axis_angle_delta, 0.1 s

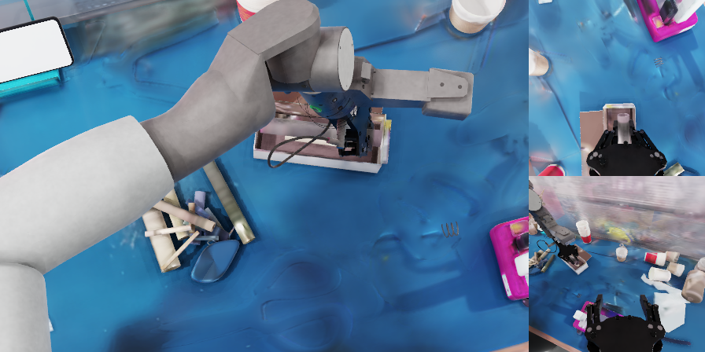R 265 -438 262, 76 32 -57, 38 -93 -1, 70. L 408 -138 74, -11 -33 -94, -95 30 0, 19. Camera 164 36 973, 23 -4 -97, -18 -98 0

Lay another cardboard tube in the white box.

left position: 0.0 0.0 -0.6; rotation: -0.36 0.55 -0.75 0.1; gripper: 1.4
